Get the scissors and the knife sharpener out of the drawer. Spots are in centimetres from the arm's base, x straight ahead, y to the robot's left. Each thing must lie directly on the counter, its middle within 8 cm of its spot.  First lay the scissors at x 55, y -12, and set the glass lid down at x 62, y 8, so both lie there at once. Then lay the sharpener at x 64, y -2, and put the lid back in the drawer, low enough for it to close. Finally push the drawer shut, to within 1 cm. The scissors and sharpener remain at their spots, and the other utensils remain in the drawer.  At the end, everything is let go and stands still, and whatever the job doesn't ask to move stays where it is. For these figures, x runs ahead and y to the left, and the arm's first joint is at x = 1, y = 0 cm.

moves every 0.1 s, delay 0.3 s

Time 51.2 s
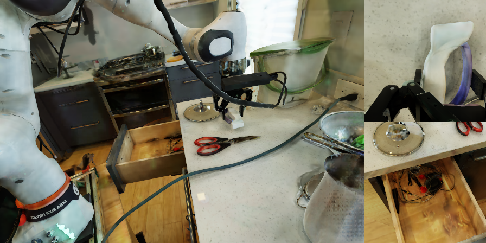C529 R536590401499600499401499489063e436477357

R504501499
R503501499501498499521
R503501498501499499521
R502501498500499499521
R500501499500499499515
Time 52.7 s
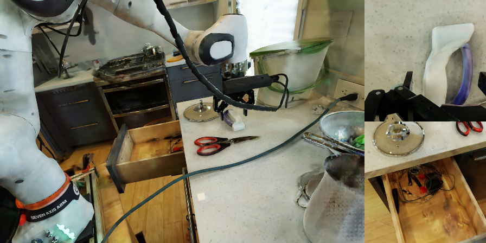C529 R537591400500600500401500488083e435476356

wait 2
R499487500
R499476500
R496457503
R493442505
R480440516499502501491
R470444526498505501491
R463462533498507502482
R461478535497507502489
R463491530497507502492
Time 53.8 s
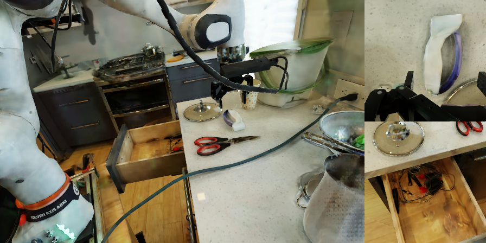C529 R534575405502600502401502488074e431473355

R463498527496507502490
R464499525496507501490
R465498523496507501490
R469499520496506500487
R474500516497506500491
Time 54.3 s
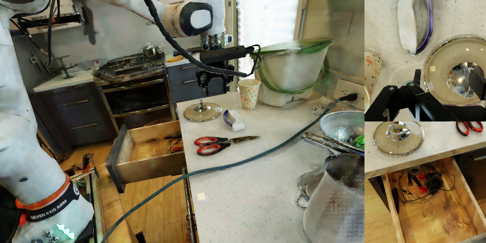C529 R522571420500600503400500495058e424470357

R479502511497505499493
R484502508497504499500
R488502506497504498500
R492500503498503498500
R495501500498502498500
